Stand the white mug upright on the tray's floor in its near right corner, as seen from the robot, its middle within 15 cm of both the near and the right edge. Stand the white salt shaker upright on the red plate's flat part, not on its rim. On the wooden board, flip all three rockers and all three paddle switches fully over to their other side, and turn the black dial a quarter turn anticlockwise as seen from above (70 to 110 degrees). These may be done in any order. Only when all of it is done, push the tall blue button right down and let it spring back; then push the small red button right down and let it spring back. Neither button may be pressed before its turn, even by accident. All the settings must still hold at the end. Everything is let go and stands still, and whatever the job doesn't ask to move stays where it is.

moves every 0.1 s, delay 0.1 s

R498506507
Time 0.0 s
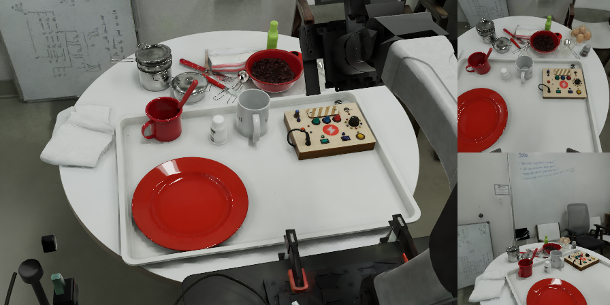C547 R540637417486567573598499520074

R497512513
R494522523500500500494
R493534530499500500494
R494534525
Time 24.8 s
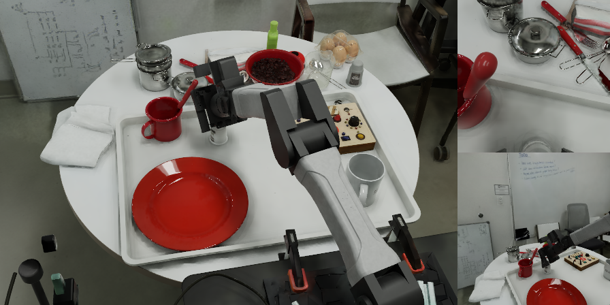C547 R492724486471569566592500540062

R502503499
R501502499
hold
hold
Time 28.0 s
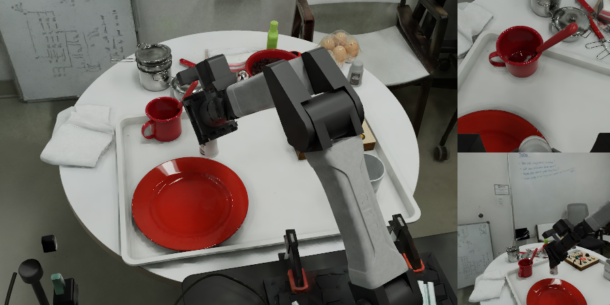C547 R487706456467575558587499550035

R481478465505493504490
R482478474504494503490
R480480476505494504490
R481482475505494504490
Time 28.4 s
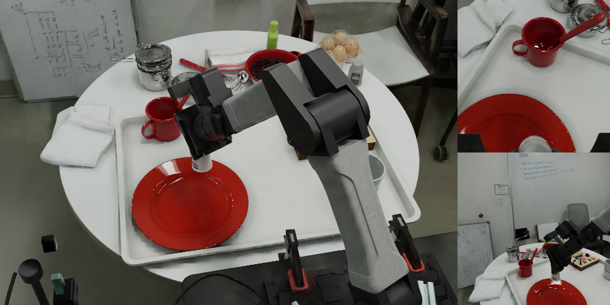C547 R483705445463574556583499556035

R484485472505495504490
R483496475504495504490
R483503481505495504490
R487514491505497504490
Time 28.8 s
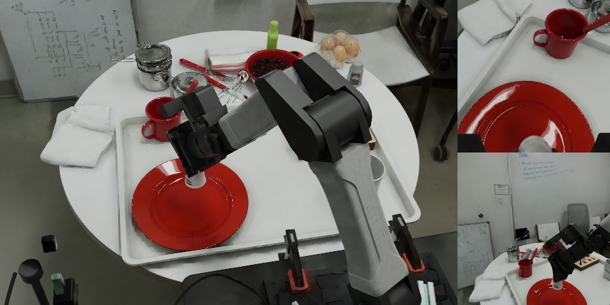C547 R480708434459573554579499561035

R490521498504499504490
R492526503503500503490
R494521502
R496518500
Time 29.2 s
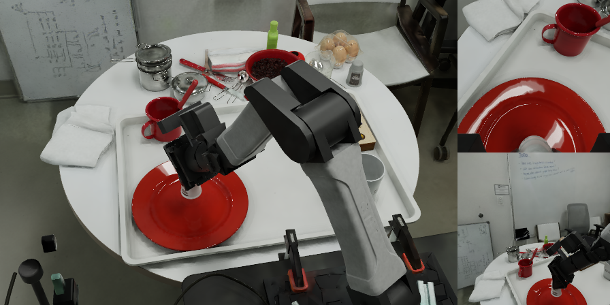C547 R478715433456571555578499563035

R495513502
R494513502502500502490
R496515501
R497512500
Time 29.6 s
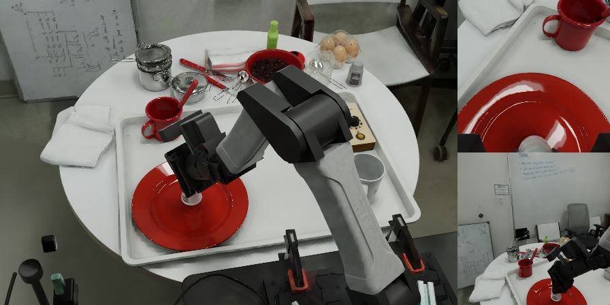C547 R478720433456570556578499563035

R496509500
R496508500
R496509500
R497511500
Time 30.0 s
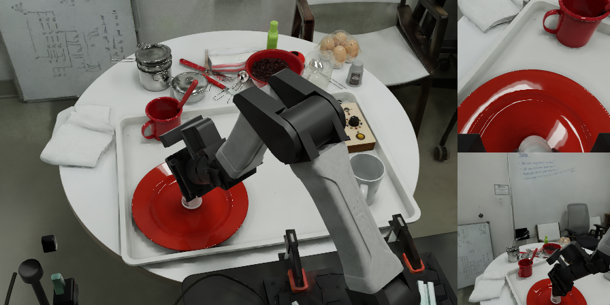C547 R478723433456570556578499563035

R497509499
R496505500
R496502501
R496501500
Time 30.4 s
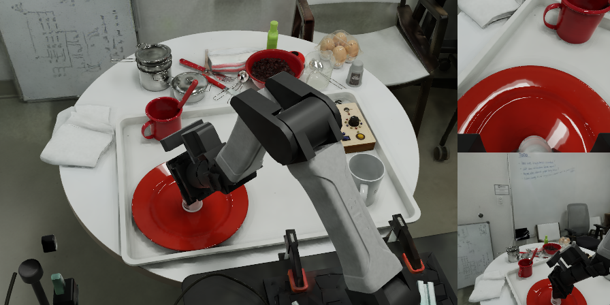C547 R478725433456570556578499563035

R496502500
R496502500
R497501500
R497501500
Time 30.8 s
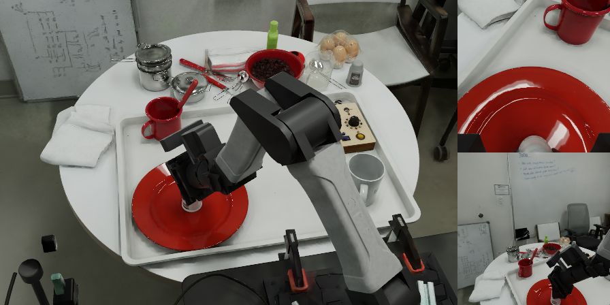C547 R478725433455570556578499563035

R498501500
hold
hold
hold
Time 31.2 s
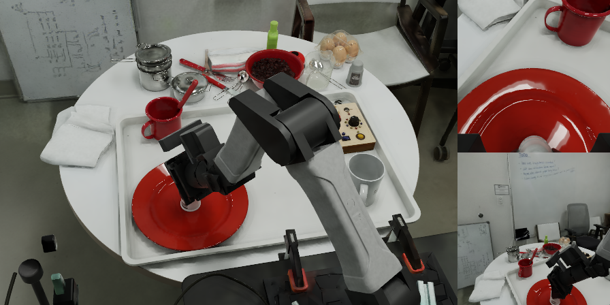C547 R477725433455569557578499563035

hold
hold
R501501498
R501501498
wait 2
R501501499499500500528
R501501499499500500528
R501501499500500500521
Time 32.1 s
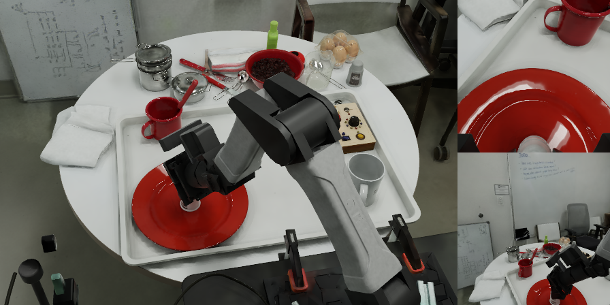C547 R477725433455569556578499562051

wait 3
R498491503
R496482506
R492469510
R488454515
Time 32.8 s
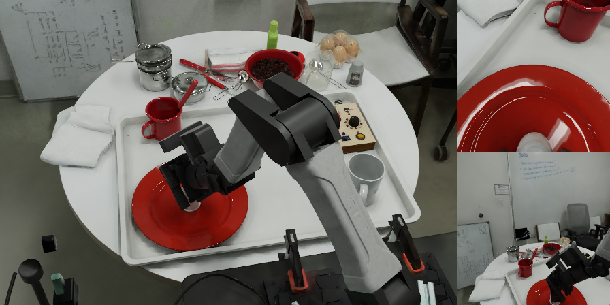C547 R478726432456571555578500562062

R483436522503500502500
R480424526504500503500
R492435523504500503500
R508454515
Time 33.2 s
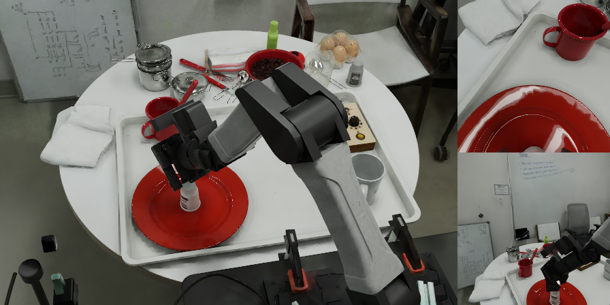C547 R473713438456570556578500562062

R528472508
R541479508
R540480508
R539474511
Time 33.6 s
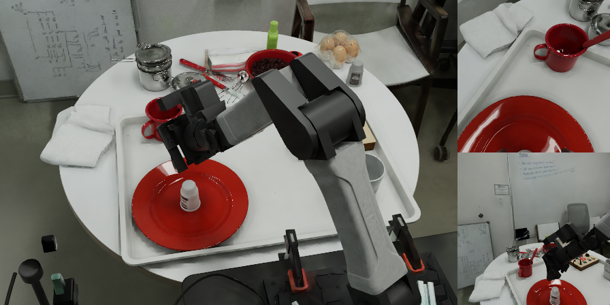C547 R479706441456570556579501561062

R535468511
R537467511502497501500
R541469512502499500500
R543472512
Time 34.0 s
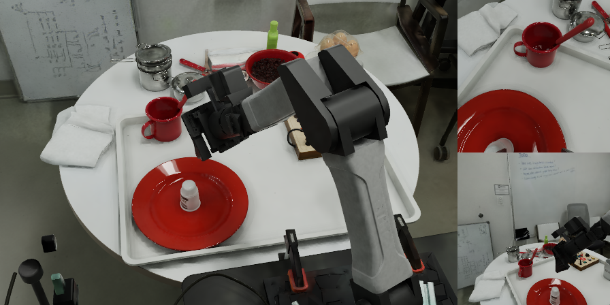C547 R491701445457571556580501560062

R544476510502500500500
R544482508502501500490
R544485508502502500490
R544486509502502500500
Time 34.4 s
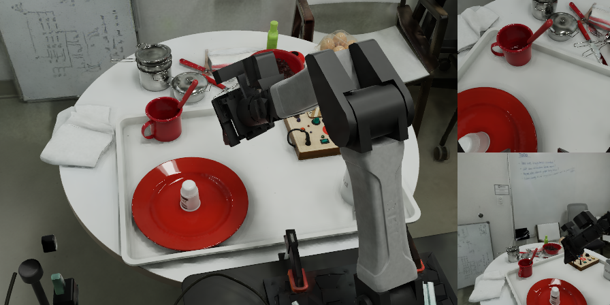C547 R505698449459571558582502557052

R544488511502504500493
R544489512503505500490
R543491511503506500500
R543495511503507500491
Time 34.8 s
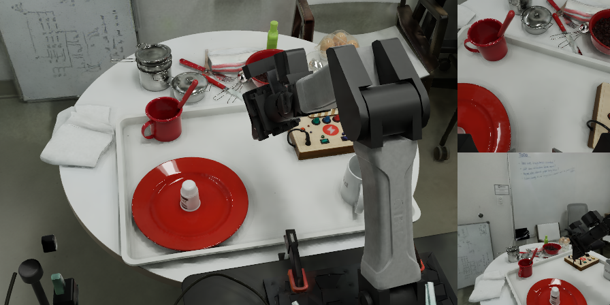C547 R519699453463571560586502551043

R543498512504508500489
R543500514504508500500
R543504515504509499491
R544507515503509499488
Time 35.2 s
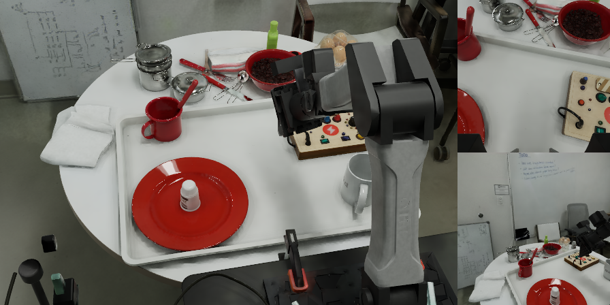C547 R533699456469571563591502541029

R543511515503509499500
R545510516503509499492
R546507519504510499488
R544503521505510499500
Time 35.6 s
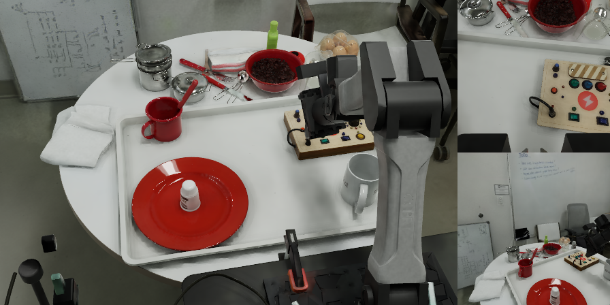C547 R546705458476572565595503531011

R532496521506507499500
R528494520506506498494
R525494519506506498495
R526496518505506498500
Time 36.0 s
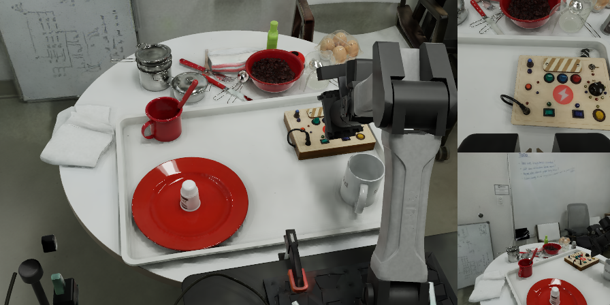C547 R555708460481572567597503524003

R527498515504506499505
R525497514504506499500
R519495512504504499500
R515494512504504499496
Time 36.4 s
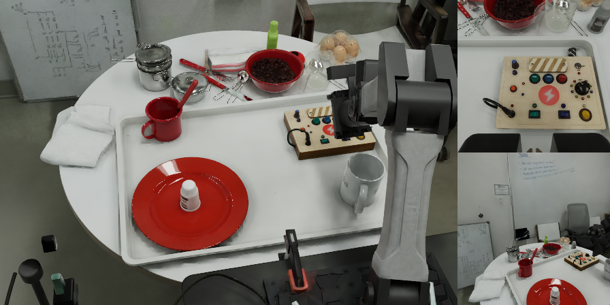C547 R561710462485572568598502520004

R513493512504503499500
R515494513504504499500
R517495512504504498500
R518495512504504498500
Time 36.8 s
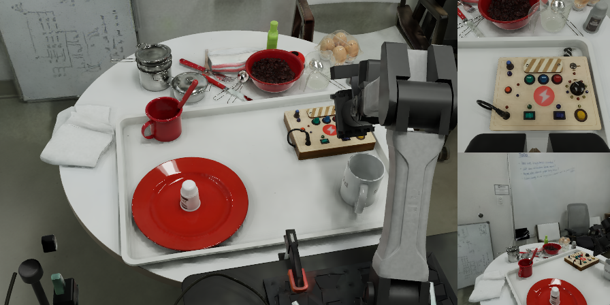C547 R563710463486572568598502518000

R516495510504504499500
R513493510504503499500
R510492510504503499500
R508492510504502499500
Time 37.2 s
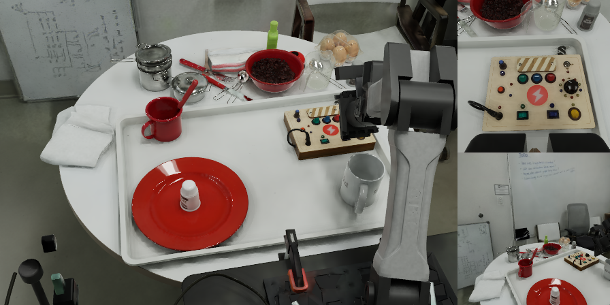C547 R565711464487572568599502516000

R508492510504502499500
R508492510504502499500
R507493509504502499500
R505495506502501499500
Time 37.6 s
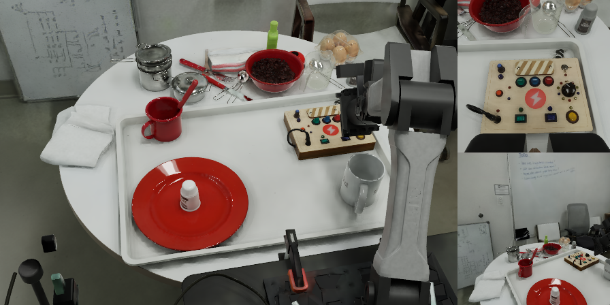C547 R566710465488570570599501515000

R503498502
hold
R500502498
R500502498
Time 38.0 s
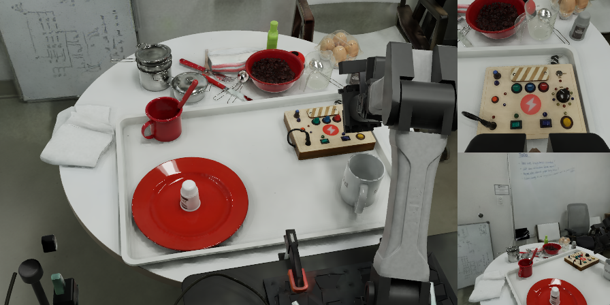C547 R567709467489569572599501514000

R499502498
R499502498
R499502498
R500502498
R500502498
R500501498
R499501498
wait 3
